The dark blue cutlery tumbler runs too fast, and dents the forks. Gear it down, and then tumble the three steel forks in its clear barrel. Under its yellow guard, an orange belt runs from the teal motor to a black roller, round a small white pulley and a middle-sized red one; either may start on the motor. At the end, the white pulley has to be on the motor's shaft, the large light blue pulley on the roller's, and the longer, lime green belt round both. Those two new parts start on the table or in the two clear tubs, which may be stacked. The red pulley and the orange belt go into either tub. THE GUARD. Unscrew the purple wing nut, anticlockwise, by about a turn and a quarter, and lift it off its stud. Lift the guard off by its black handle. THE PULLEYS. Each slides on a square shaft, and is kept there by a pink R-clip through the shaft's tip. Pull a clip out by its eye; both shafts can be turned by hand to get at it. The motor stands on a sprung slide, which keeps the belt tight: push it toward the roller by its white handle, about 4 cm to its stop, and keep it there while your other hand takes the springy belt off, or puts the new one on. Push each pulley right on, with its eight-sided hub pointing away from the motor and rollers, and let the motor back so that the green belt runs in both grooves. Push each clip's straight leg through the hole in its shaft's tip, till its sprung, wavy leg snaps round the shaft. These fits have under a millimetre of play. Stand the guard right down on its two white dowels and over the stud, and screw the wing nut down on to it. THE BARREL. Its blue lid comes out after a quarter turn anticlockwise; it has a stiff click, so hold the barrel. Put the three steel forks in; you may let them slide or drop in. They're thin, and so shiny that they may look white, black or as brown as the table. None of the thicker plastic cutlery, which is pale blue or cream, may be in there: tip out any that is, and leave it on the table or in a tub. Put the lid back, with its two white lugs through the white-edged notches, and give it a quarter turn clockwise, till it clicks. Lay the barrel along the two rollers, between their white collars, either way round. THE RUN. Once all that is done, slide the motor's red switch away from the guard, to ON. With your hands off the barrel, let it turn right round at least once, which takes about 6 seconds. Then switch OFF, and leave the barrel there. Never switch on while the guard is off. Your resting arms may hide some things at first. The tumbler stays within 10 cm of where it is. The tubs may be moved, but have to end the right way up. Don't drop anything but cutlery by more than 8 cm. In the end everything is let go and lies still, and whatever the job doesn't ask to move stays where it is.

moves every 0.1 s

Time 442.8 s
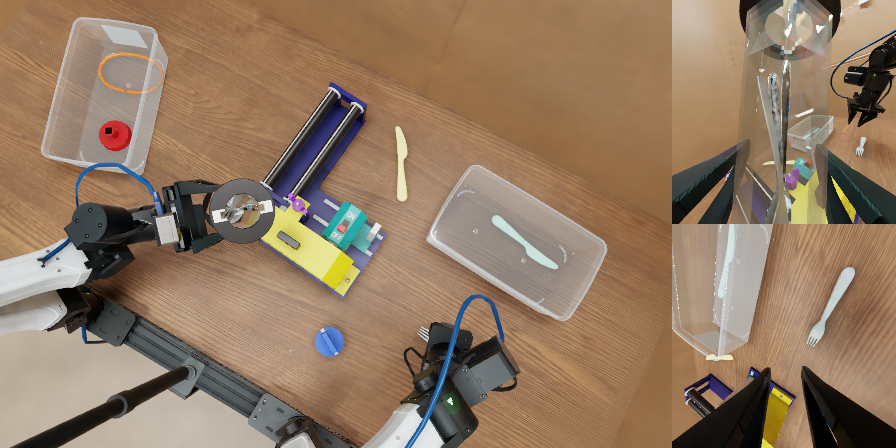C581 R549708233519593532478536409033 L463668284598481511516526405064

R527512487492512505500
R529514484490513507500
R527510488492511505500
R527515485491512506500
R529515483490513507500
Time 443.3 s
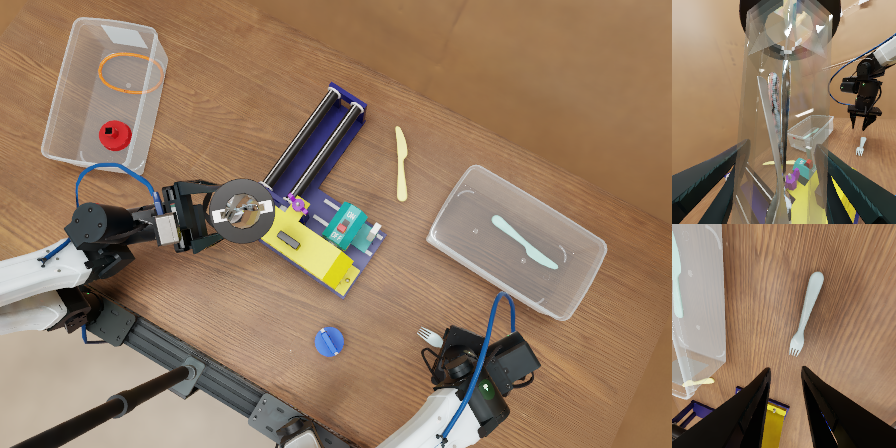C581 R555716227509598517463519409033 L463668284598481511516526405064

R528512486492511504500
R525514486492511504500
R524511487492510504500
R526512487492511504500
R522511489493509503500
